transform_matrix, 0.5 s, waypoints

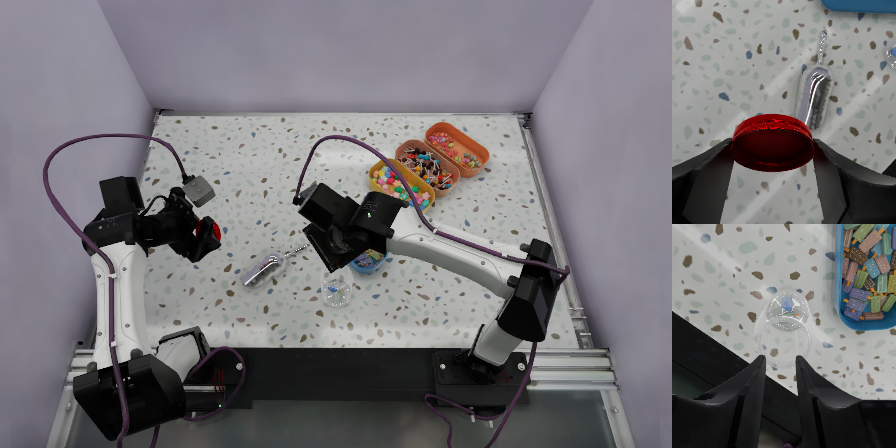R 184 17 186, 31 31 -90, 63 -77 -5, 24. L 238 280 198, 54 -54 -64, -70 -72 2, 64. Camera -170 11 974, 48 0 -88, 0 -100 0
right matrix: 0.710 0.633 0.310 0.184 0.553 -0.773 0.311 0.017 0.437 -0.049 -0.898 0.186; gripper: 0.024
left matrix: 0.469 -0.699 0.540 0.238 -0.442 -0.715 -0.541 0.280 0.765 0.016 -0.644 0.198; gripper: 0.064

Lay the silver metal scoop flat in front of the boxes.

right matrix: 0.152 0.988 0.009 0.221 0.894 -0.141 0.425 0.053 0.421 -0.056 -0.905 0.179; gripper: 0.030
left matrix: 0.469 -0.699 0.540 0.238 -0.441 -0.715 -0.542 0.279 0.765 0.016 -0.644 0.198; gripper: 0.023
